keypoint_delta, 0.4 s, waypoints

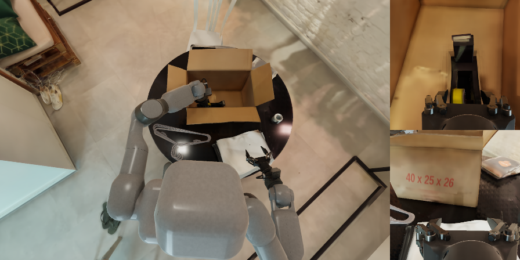R 325 1051 217, -17 57 80, 98 0 21, 89. L 97 1190 527, 36 93 6, 15 0 -99, 64. Camera 1251, 0 95 30, 100 0 0

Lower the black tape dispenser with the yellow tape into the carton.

L500508501502499483497500513
